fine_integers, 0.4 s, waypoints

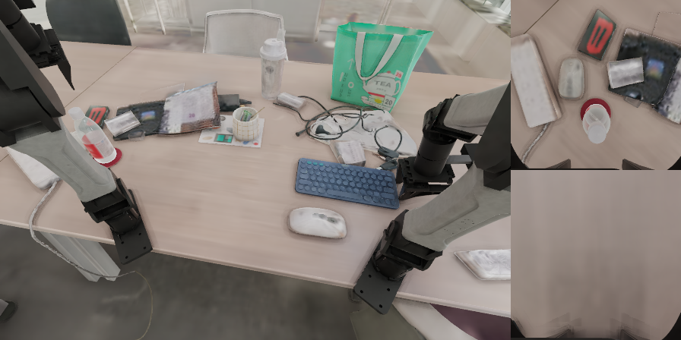R 212 -376 14, 1 -27 -96, -100 5 -2, 54. L 184 472 248, 29 26 -92, 67 -74 0, 55. Camera -218 -49 542, 63 10 -77, 16 -99 0
21249,-37601,1390,20232,-21403,3006,5357,18378,47238,24781,-27528,-10575,-5503,5548

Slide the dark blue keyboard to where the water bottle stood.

21334,-29182,1056,20871,-21907,1658,5436,17579,46476,25035,-27751,-10657,-4945,5536
